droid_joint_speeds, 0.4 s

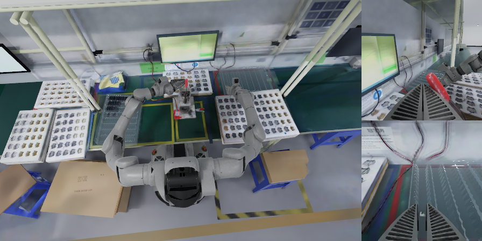R joints -46 -47 -32 -65 55 -40 -1, 763 -448 47, 74 -1 -67, -1 -100 0, 16. L joints 49 37 32 -97 -42 25 -35, 647 -75 294, 43 -89 -17, -90 -43 -1, 0. Camera -167 9 1290, 46 -3 -89, -8 -100 -1

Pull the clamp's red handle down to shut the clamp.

[-0.17, -0.25, 0.27, -0.54, 0.29, -0.33, -0.26, 0.86, 0.25, 0.19, -0.17, -0.52, -0.17, 0.19, 0.20, 1.00]
